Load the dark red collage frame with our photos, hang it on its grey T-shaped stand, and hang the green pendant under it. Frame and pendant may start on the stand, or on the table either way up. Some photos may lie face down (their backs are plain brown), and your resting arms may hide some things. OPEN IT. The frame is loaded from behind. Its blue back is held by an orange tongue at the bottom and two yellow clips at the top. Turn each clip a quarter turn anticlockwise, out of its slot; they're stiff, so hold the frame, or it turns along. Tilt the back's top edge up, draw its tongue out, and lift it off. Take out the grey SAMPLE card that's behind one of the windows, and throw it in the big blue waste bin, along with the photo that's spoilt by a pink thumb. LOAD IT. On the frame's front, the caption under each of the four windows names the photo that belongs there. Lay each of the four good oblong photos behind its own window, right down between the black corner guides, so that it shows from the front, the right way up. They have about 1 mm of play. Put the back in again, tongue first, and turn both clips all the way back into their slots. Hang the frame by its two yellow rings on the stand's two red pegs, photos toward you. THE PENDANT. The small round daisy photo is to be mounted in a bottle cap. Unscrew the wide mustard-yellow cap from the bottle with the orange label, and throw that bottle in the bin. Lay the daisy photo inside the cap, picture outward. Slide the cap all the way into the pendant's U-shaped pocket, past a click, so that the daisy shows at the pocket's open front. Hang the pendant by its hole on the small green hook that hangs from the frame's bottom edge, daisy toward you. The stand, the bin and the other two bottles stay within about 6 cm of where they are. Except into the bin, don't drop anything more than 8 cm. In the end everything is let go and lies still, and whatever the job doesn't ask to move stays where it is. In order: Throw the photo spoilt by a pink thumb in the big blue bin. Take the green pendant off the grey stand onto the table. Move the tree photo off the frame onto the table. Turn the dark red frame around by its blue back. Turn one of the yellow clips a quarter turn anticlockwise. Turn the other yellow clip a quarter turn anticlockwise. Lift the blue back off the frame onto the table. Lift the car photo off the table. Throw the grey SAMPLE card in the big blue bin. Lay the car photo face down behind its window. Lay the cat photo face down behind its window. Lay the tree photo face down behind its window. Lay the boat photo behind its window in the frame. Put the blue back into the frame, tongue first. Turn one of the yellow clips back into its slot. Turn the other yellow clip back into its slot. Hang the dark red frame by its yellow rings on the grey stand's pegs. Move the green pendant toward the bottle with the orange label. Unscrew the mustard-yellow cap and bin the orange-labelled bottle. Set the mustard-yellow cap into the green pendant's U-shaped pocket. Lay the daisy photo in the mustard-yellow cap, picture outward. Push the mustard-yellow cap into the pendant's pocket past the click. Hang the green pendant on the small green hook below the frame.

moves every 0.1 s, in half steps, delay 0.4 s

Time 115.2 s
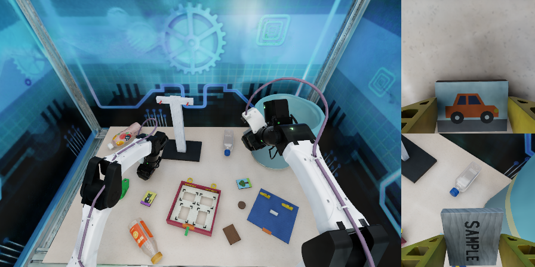C547 R550631371488572568586474543045 L435702377468594511536501593061

R569384559540528518490
R556388544540522515490
R554392542539522513490
R557396543538524512490
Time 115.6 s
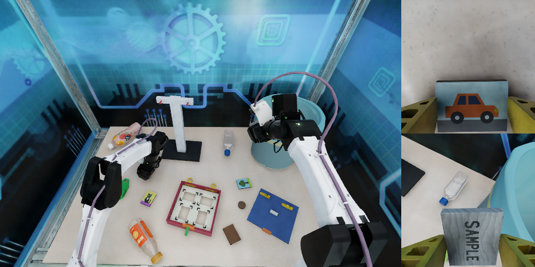C547 R556627378490568573591476534045 L435702377468594511536501593061

R568396552536528513490
R559400541536524510490
R555408534532524509490
R550416525529522506490
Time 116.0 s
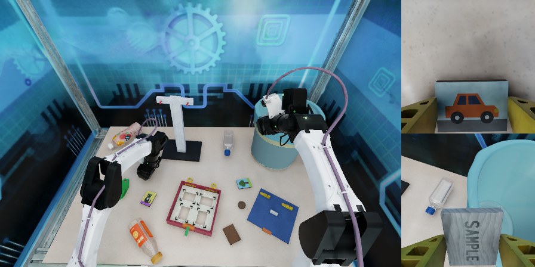C547 R564626384495566575595480523045 L435702377468594511536501593061

R550420525528520504490
R547424519525520504490
R543426515524518503490
R535422512525516501490
